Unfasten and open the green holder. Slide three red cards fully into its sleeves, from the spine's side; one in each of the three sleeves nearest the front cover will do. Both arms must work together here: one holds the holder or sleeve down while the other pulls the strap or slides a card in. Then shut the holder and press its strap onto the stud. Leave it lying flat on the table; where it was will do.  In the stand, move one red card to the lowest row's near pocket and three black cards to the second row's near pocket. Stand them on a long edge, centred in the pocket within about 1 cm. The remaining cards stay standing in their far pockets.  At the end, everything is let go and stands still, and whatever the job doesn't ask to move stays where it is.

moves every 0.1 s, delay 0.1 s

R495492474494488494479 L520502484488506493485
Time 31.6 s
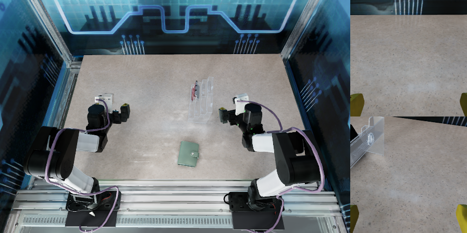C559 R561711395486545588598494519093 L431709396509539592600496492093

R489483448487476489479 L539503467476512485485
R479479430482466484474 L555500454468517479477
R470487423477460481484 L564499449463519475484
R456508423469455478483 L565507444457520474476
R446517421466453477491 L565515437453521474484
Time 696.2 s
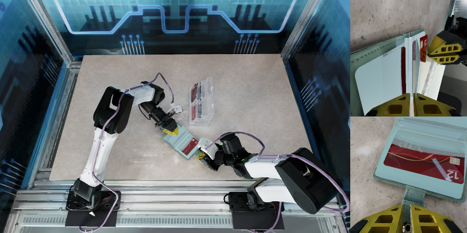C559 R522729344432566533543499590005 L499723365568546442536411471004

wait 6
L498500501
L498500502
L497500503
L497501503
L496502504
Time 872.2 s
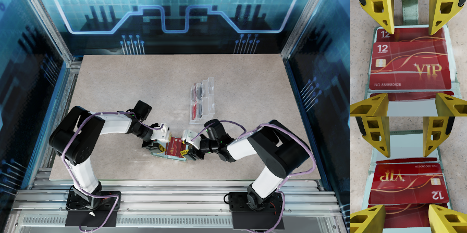C559 R504726352420558518521499598040 L488727355569572487481501402046

R501502501 L501502498
R501502501 L501502498
R501502501 L501502498
R501502501 L501502499
R501502501
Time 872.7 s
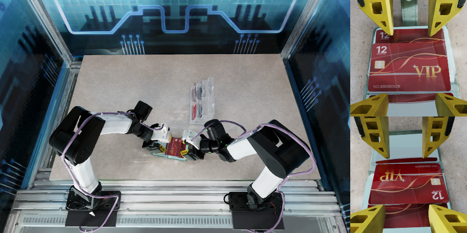C559 R504726352420558518521499598040 L488727354569572487481501402046

R501502501
R501502501
R501502501
R501502501
R501502501
R501502501
R501502500
R502502501
R501502501 L500502500
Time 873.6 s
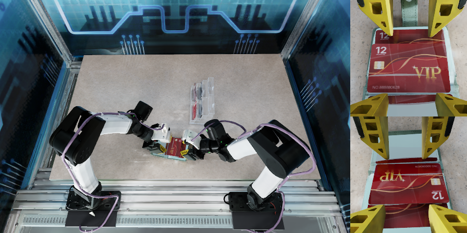C559 R504726352420558518521499598040 L488727354569572487481500402046

R501502501 L502502500
R501502501 L503502499
R501502501 L504502499
R501502501 L504502499
R501502501 L504502499
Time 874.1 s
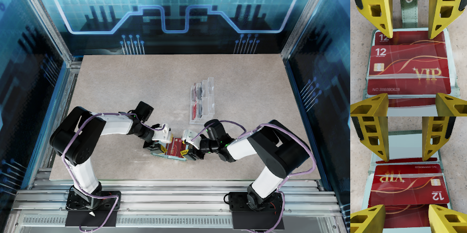C559 R504726352420558518521499598040 L489727354568572487481501402046

R501502500 L504503499
R501502500 L505503500
R501502501 L504503500
R501502501 L502503500
R502502501 L501503500
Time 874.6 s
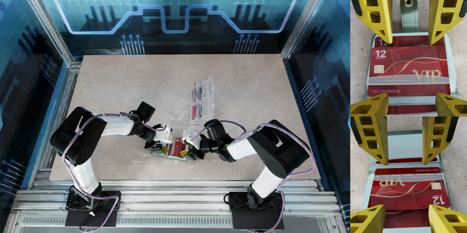C559 R504726352420558518521499598040 L491727354569572488481501402046

R501502501 L501503500
R501502501 L500503500
R501502501 L500503501
R501502500 L500503500
R501502501 L500503500
R502502501 L500503500
R501502501 L499503501
R501502500 L498502501
R501502501 L497502501
R501502501 L496502501
R501502501 L496502501
R501502501 L497502500
R501502501 L497502500
R501502501 L497502500
R501502501 L497502500
R501502501 L497502500
R501502501 L498502499
R501502501 L498502499
R501502501 L497502499500501500494
R501502501 L497502500500501500494
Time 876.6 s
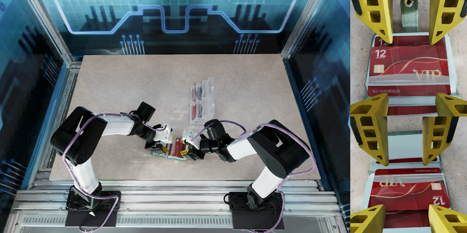C559 R504726352420558518521499598040 L491727354569572487481501402045

R501502501 L497502499500501500491
R501502501 L498500498500501500494
R501502501 L499500498
R501502501 L499499498
R501502501 L499499498
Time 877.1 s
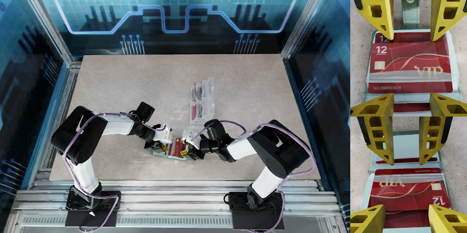C559 R504726352420558518521499598040 L490728354568572487481500402035

R501502501 L499499498
R501502501 L499499498
R501502501
R501502501
R501502501
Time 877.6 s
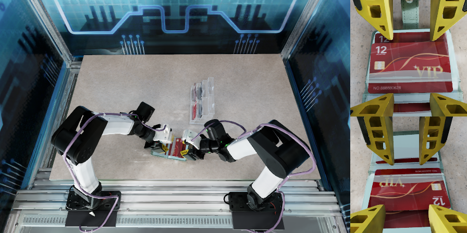C559 R504726352420558518521499598040 L490728354568572487481501402035

R501502501 L501499499
R501502501 L502499498
R501502501 L503499498
R501502501 L504499499
R501502501 L504499499
R502502501 L504499499
R501502501 L505499499
R501502501 L506499498
R501502501 L506499498
R501502501 L505499499
R501502501 L505499499
R501502501 L504499500
R501502501 L503499501
R501502501 L502499502
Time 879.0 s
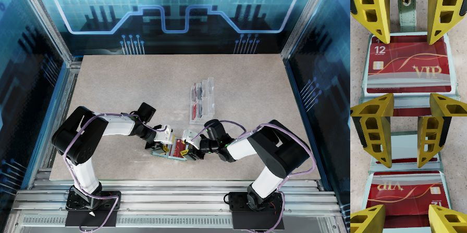C559 R504726352420558518521499598040 L491728353568572486480500402035

R501502501 L502499503
R501502501 L502499503
R501502501 L501499503
R501502501 L501500503
R501502501 L501500503
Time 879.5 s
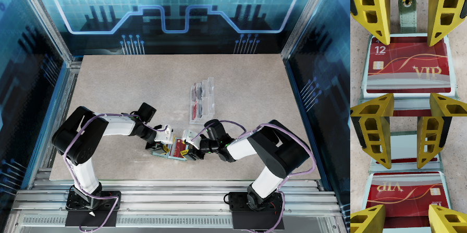C559 R504726352420558518521499598040 L491728353568572487481500402035

R501502501 L501500503
R501502501 L501500502
R501502501 L500500502
R501502501 L500499502
R501502501
R502502501
R501502501
R501502501
R501502501
R501502501 L501499501
R501502501 L502499500
R501502501 L503499500
R502502501 L504499501
R501502501 L504499500
R501502501 L505499500
R501502501 L504499500
R501502501 L503499500
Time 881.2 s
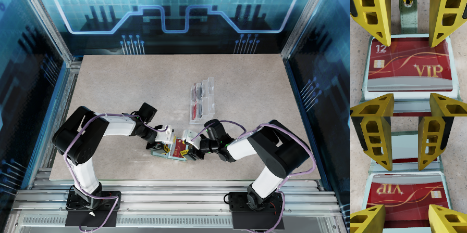C559 R504726352420558518521499598040 L492728353568572487481501402035

R501502501 L503499501
R501502501 L503499501
R501502501 L503499500
R501502501 L502499500
R501502501 L502498500
R501502501 L502498500
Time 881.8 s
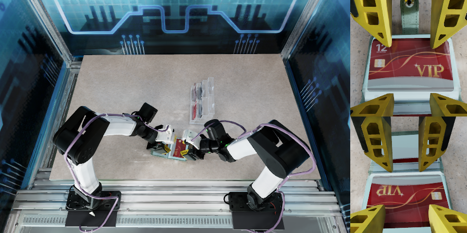C559 R504726352420558518521499598040 L492728353568572487482500402035

R501502501 L502498500
R501502501 L501498500
R501502501 L501498500
R501502501 L501498500
R501502501 L502498500
R501502501 L501498500
R501502501 L501498500
R501502501 L501498500
R502502501 L501499500
R501502501 L501498500
R501502501 L501498500
R501502501
R502502501
R501502501
R501502501
R501502501
R501502501
R501502501 L499498501
R502502501 L496496501
R501502501 L493492502
R501502501 L490488502
R502502501 L487480501
R501502501 L484474501
R501502501 L477477500488490503504
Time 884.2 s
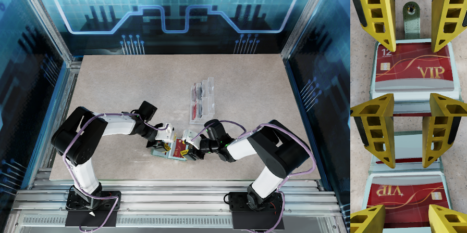C559 R504726352420558518521499598040 L493724355570571488480503402035

R501502501 L472483497477481506500
R501502501 L468491494465472508500
R501502501 L467494492458466509500
R501502501 L468495492455463509500
R501502501 L470495492454461509500
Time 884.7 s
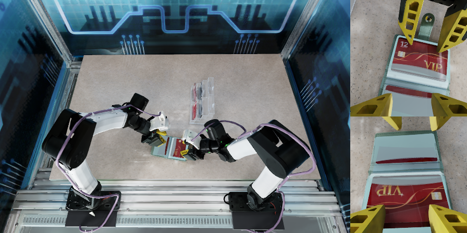C559 R504726352420558518521499598040 L486718358571570489504480402038

R501502501 L472497492454460509500
R501502501 L473499492453460509500
R501502501 L475501492453460508500
R502502501 L476503493453460508500
R501502501 L478507492453460508500
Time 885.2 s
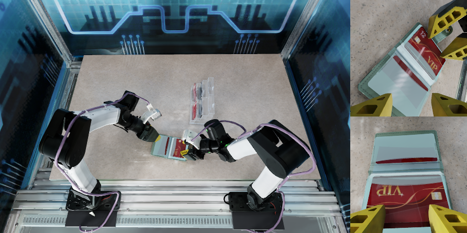C559 R504726352420558518521499598040 L479717360571569488546441434038

R501502501 L479510491453460509500
R501502501 L483517489463471507500
R501502501 L486523487473481506500
R501502501 L488523485481489505500
R501502501 L488521484485493505500
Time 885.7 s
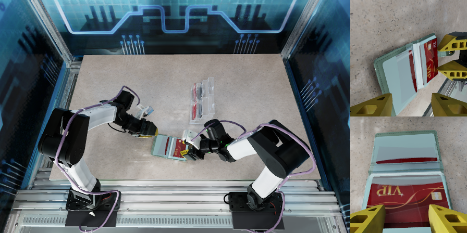C559 R504726352420558518521499598040 L476717361573568489564427476038

R501502501 L489517485488495504500
R501502501 L489516486489496504500
R501502501 L489516486490496504500
R501502501 L489516486490496504500
R501502501 L490513488491497503500
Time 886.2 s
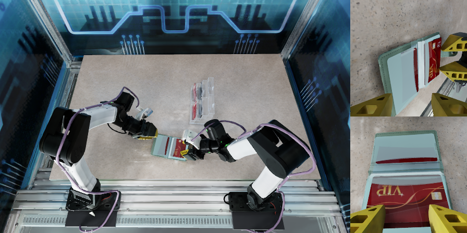C559 R504726352420558518521499598040 L476718360572568488565427481038

R501502501 L493508492494498502500
R501502501 L496504496497499502500
R501502501 L498502496
R502502501 L498501496
R501502501 L498501497
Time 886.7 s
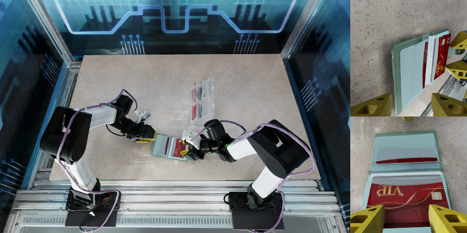C559 R504726352420558518521499598040 L474721358572568486567427487038

R501502501 L499501498
R501502501
R501502501
R501502501
R501502501
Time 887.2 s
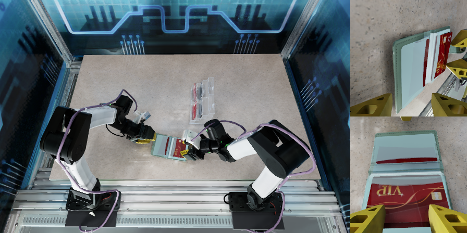C559 R504726352420558518521499598040 L473722357571568485568427489038

R501502501 L501503500
R501502501 L503505499501500502500
R501502501 L503506500
R501502501 L505507501502500502500
R501502501 L506508503503500502500
R501502501 L506508503503500502500
R501502501 L505508504503500501500
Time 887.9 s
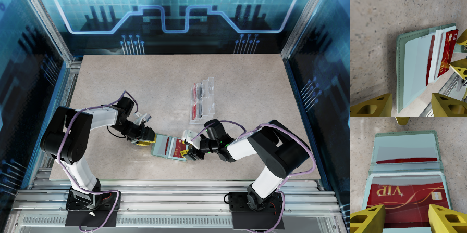C559 R504726352420558518521499598040 L474723356569570484570429491038

R501502501 L505508505504500501500
R502502501 L504508505504500500500
R502502501 L504507505504501500500
R501502501 L504507506503501500500
R501502501 L504506506503501500500
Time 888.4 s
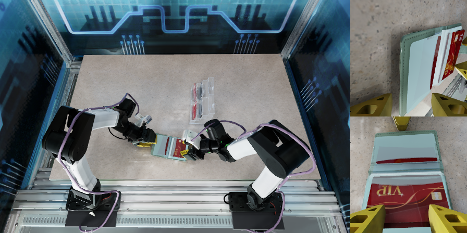C559 R504726352420558518521499598040 L474726355569571484571430491038

R501502501 L504506506504500500500
R502502501 L505505507504500499500
R502502501 L500500500500500500500
R501502501 L500500500
R501502501
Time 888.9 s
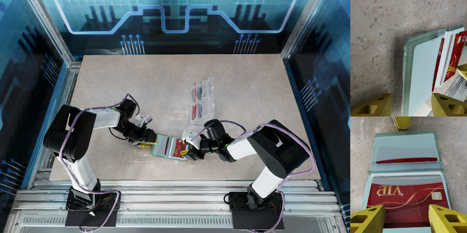C559 R504726352420558518521499598040 L475726355569571484571430491038

R501502501
R501502501 L502500500
R502502501 L504499500
R502502501 L505499500
R501502501 L506499500
R501502501 L507499500
R501502501 L507499501
R501502501 L507499502
R501502501 L508498503
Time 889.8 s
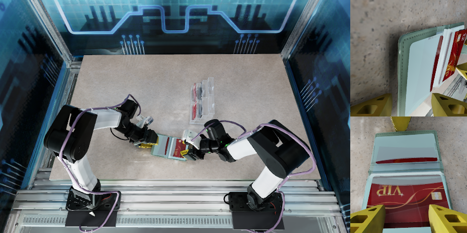C559 R504726352420558518521499598040 L476726354568571482571430492038

R501502501 L509498504
R502502501 L510498504
R502502501 L509498504503500499500
R501502501 L509498504503501499500
R501502501 L507498504503500498500
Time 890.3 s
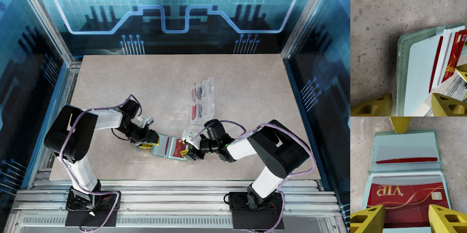C559 R504726352420558518521499598040 L477726354568572482572431494038

R501502501 L506498504503501498500
R501502501 L506498504504501498500
R501502501 L506498504503501498500
R501502501 L506498504503501499500
R501502501 L504498504503500499500
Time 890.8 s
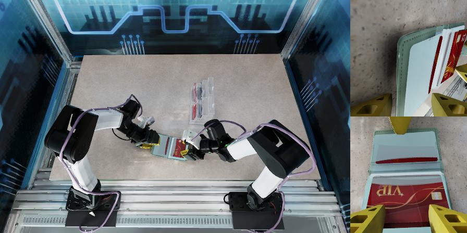C559 R504726352420558518521499598040 L477726354567572482572431493038

R502502501 L503498504
R501502501 L502498504
R501502501 L501499503
R501502501
R501502501
